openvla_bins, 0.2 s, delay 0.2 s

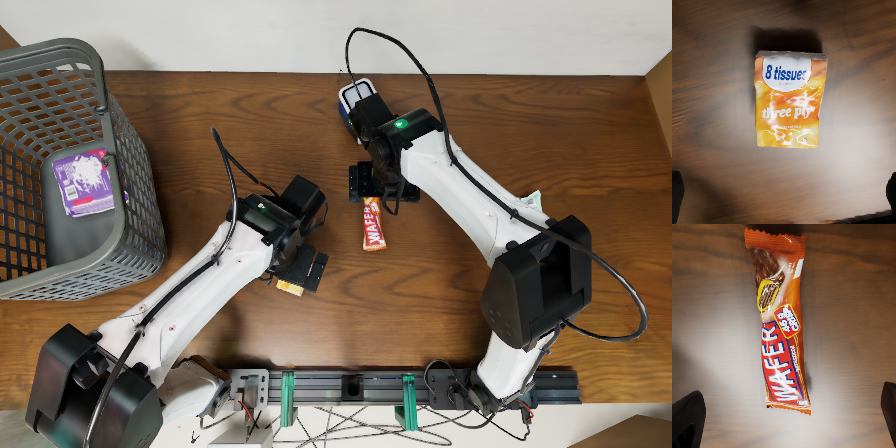R 88 -59 729, 0 22 98, 100 -1 1, 84. L -92 83 687, -1 34 94, 95 29 -10, 97. Camera 789, 1 -33 -94

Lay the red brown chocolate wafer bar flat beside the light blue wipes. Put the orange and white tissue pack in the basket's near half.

128 130 130 127 128 128 221 129 129 129 128 128 128 253
